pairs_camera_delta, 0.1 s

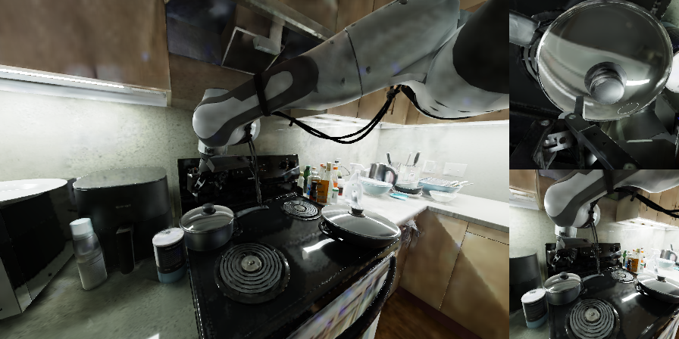R -167 98 531, -20 92 35, -66 14 -74, 72. Camera 377, 2 -98 -20

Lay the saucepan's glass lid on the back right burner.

position x=+1 y=+8 z=+6 rotation rx=-0.1 ry=-0.1 rz=+0.0 grip=-1
